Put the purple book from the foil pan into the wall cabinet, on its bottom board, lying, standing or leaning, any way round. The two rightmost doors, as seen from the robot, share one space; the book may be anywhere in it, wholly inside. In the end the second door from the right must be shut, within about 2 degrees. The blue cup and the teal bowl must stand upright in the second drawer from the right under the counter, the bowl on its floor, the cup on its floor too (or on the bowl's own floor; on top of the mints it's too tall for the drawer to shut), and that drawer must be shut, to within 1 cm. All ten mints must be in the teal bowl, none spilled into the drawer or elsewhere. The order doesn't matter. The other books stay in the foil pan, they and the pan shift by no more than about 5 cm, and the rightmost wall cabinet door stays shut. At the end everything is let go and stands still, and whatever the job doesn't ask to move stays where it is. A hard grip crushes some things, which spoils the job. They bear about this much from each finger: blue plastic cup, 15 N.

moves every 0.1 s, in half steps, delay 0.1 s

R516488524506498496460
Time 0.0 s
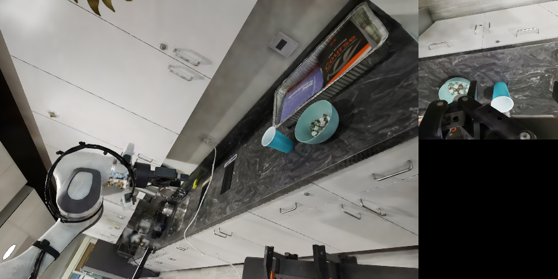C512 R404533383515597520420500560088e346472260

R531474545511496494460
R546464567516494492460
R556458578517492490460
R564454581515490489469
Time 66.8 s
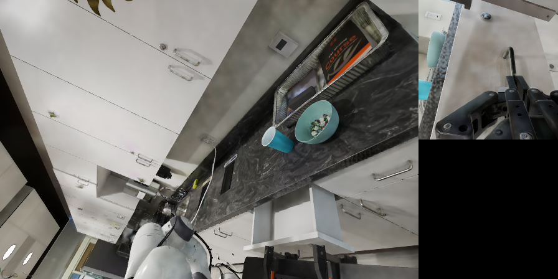C512 R364664386599513509490597476008e336544378

R468500456507502503492
R472500462508502501492e479502487
R474500468508502501492e479500487
R474500468508502501492
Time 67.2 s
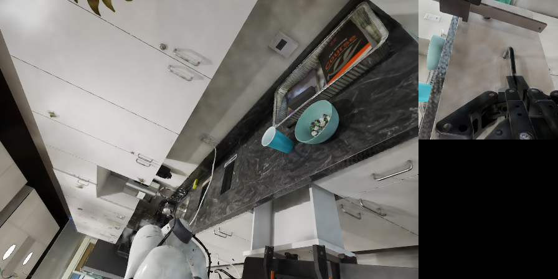C512 R362664381599513509489596476008e334544377

R476500468508502501492
R476500470508502501492
R478500474508502501492
R481500479507502503522e483498489
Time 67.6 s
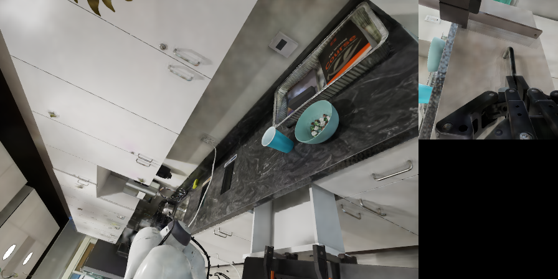C512 R360664378599513509490596476008e332544376

R482500482507502503522e485498489
R485500485507502503521
R492494488507502499513
R502494490508504497500
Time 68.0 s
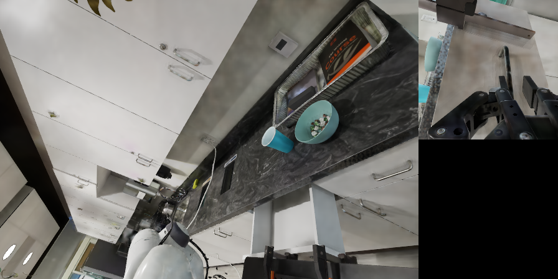C512 R357664377598515509487596476028e331543375

R508496492506504496500
R509496495506502496500
R506496496
R504496495
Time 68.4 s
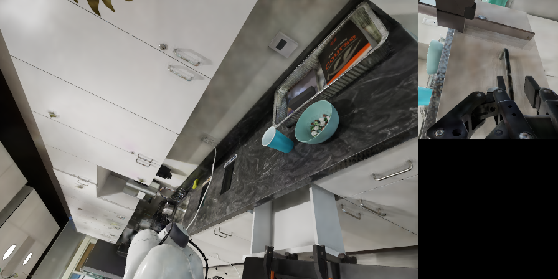C512 R357664376599515508488597479030e330543374

R502498494
R502498496
R502498496
hold
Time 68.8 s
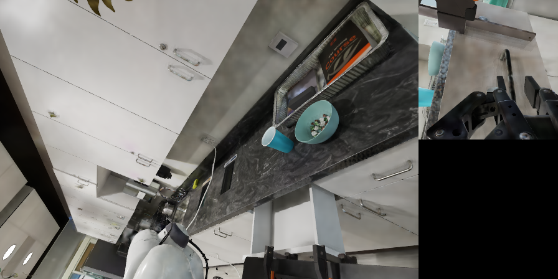C512 R358664376599514508488597480030e330543374

hold
hold
hold
hold
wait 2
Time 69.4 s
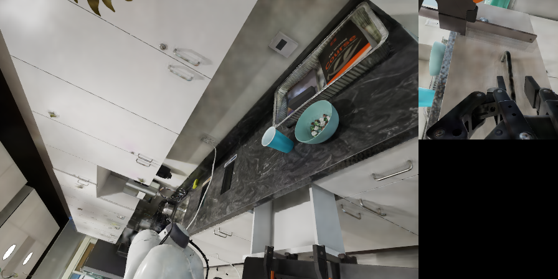C512 R358664376599513509489597479030e330543374

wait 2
R471496501499500502506
R442490500499500502506
R416484500499500502505
R425486497
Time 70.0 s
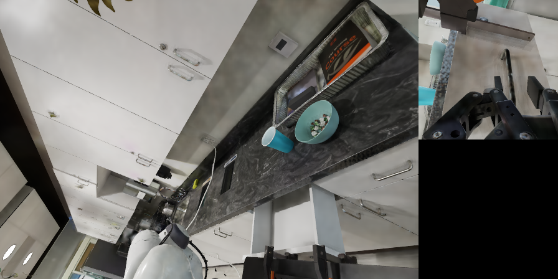C512 R354663376599514509488597480036e329543373

R423482498
R423478503495500502500e461492469
R417472507494500504500e461486469
R433476509494500504500
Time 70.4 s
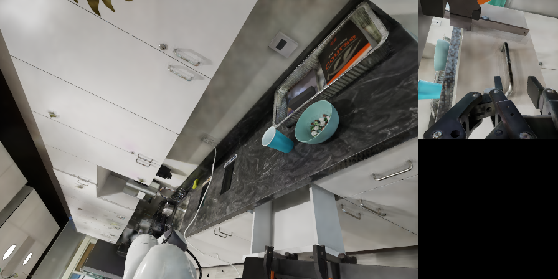C512 R342660375598515510487597481036e325543370

R432444528495494513500
R431416547495488522500
R453386571494482534500
R480364589492476544500
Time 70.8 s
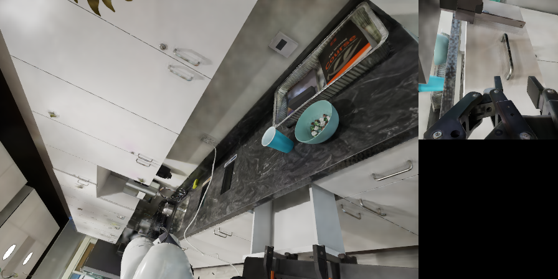C512 R331654378597521512482597481036e322536369

R524360599491474553500
R563360598488474554500
R570396566490480539500
R592406556489480537500
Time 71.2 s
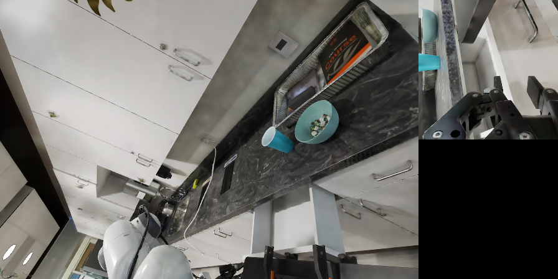C512 R328637393589542520463590478036e333511374

R598414550490480539500
R599426543488482538500
R605430539490486535500e636354450
R603436534489490532500e624372441
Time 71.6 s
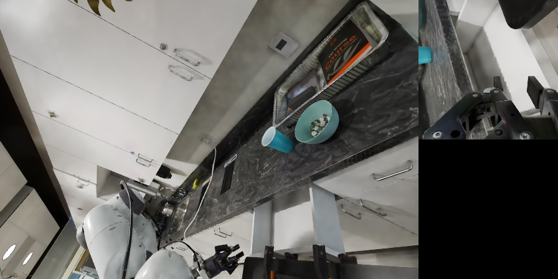C512 R340627402579557522448582474036e351489373

R578454520490490524500
R576464514491492522500
R577470513492494520500
R585470514489496521500
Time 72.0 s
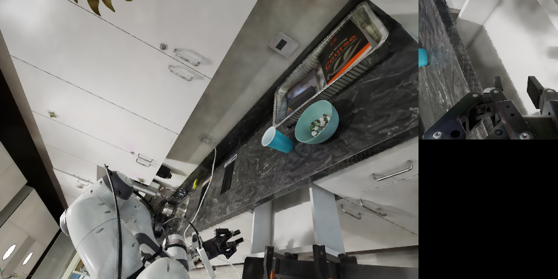C512 R352621407572567519439574472036e366477368

R572474510490496518500
R580476512491498516500
R582478510491498516500
R590482512490500518500
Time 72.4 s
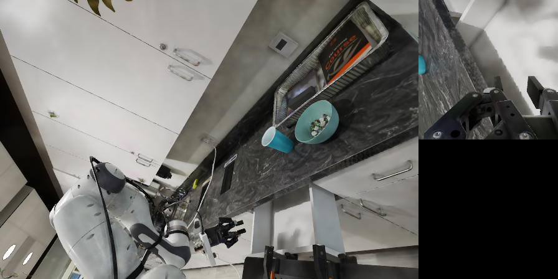C512 R363618410567573515433568471036e374471363

R577484508491500516500
R581486508493500517500
R584486507493502517500
R591486505492504518500
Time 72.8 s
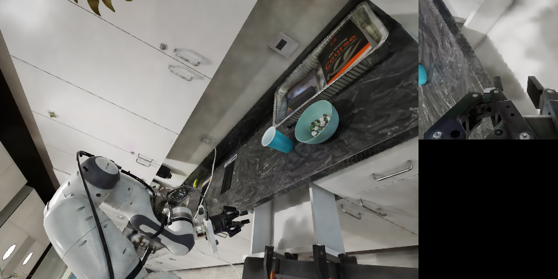C512 R375617413563577509427563472036e380467359

R577486502494502515500
R578486500493502517500
R578488500493502517500
R586486501492504518500
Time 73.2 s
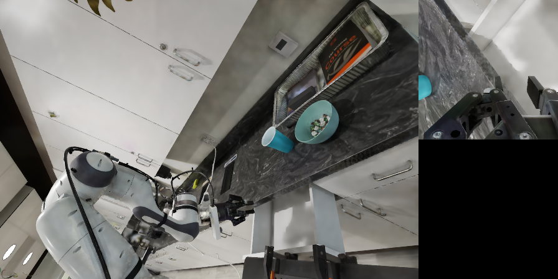C512 R387616415558581505422557474036e386465356

R570488499493504517500
R574486500495504517500
R576484506497504518500
R584482511499506519500
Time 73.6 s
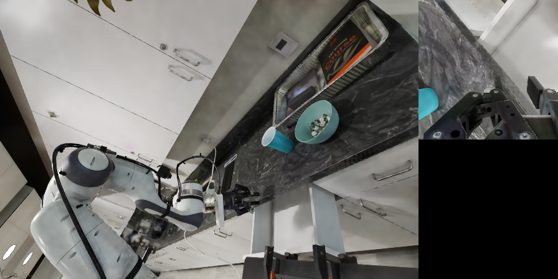C512 R399616416553585500418552476036e391464353

R570484510499504517500e532490470
R572484510499504517500e535490469
R573484511500502520500
R580482516502504522500
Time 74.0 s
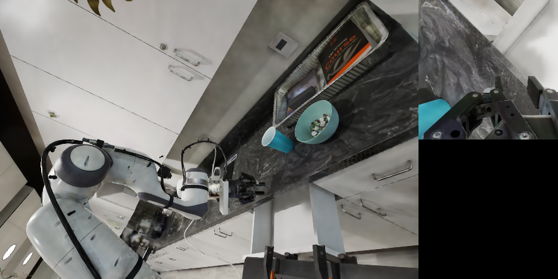C512 R411614418548588496414546480036e396464350

R564484514501502518500
R567482515504502517500
R569482516506502518500
R579482518507502520500
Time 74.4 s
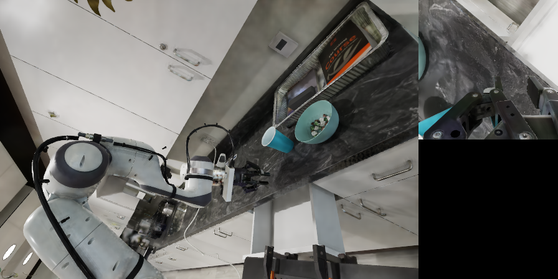C512 R422612420541591495410540485036e401464347

R568484513506500518500
R574484514506500518500
R576486516508500518500
R585484520509502519500
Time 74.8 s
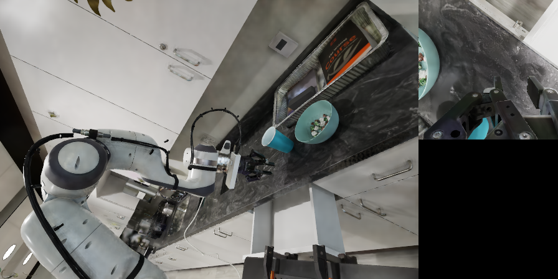C512 R433610421535594495407534489036e405464344

R570490518508500516500
R575492518508500516500
R577494519508500516500
R580492520510500517500
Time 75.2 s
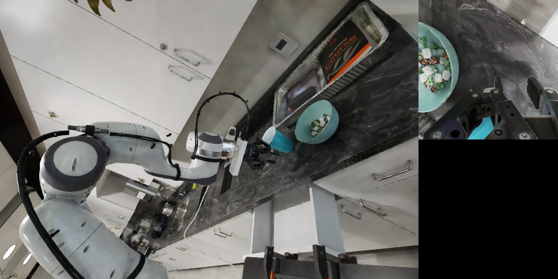C512 R445607423528596496404528493036e410465342

R570492520509498515500
R563494520510498513500
R552494520508498512500
R546496519509498510500
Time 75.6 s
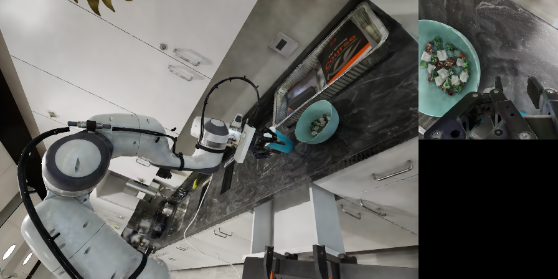C512 R455606424523597497403523496036e414466340

R542496518507496509500
R536496513506496507500
R530496510504496506500
R527496509504496506500
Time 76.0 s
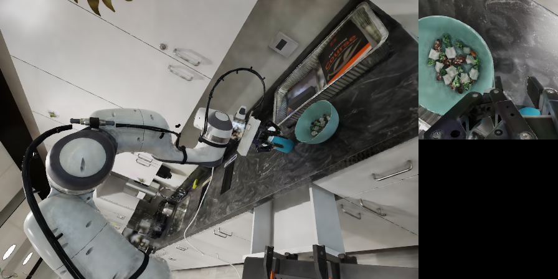C512 R461605425520598499402520497036e417468340

R526496506505496504500
R526494504503496503500
R526494504
R520496504
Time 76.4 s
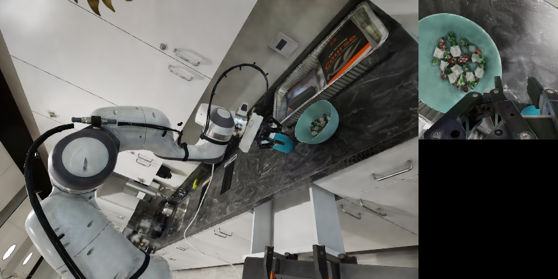C512 R464605426518598500402518498036e419469339

R514496502e517506490
R511498500e515506489
R509498499
R512498498
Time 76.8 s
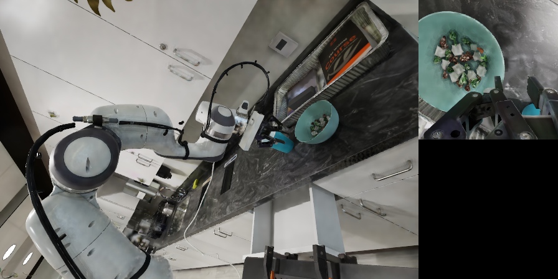C512 R465605427517598501402517499036e420469339

R512498498
R512498498
R509498499
R504500500
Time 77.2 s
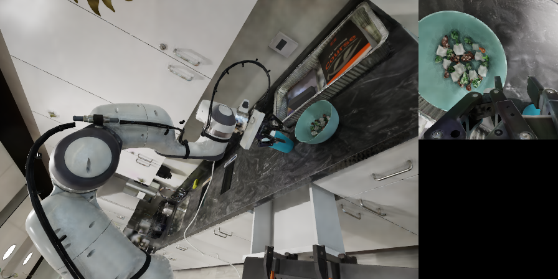C512 R466604427517599501402517497036e421470338

hold
hold
hold
hold
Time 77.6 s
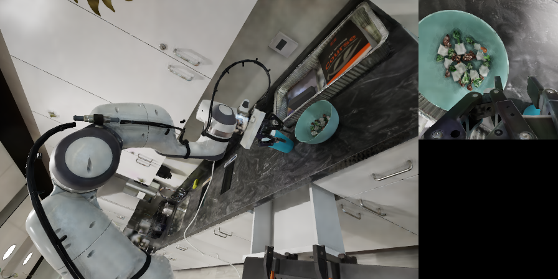C512 R466604427517598501402517496036e422470338

hold
R504526502
R509552504
R512570503
R515580506
R512574512504506502500
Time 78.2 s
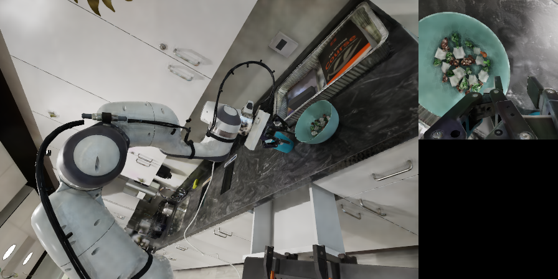C512 R467610425517598499402517494036e424473339

R510562517506506500500
R509548519506504500500
R508538518507504499500
R506524518507504499464
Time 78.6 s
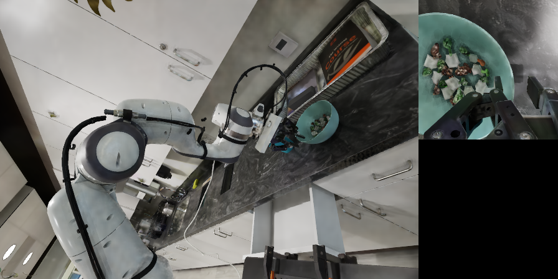C512 R468619425516599499401515494036e429478342

R503514514506504496464
R503506514506504496467
R501502513506504496476
R501500513506504496485
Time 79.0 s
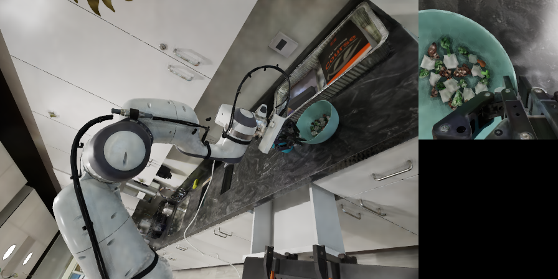C512 R469621426516599499401515494010e430480343

R500502511505504498494
R498502506504504500495
R497502503503502499495
R496502500
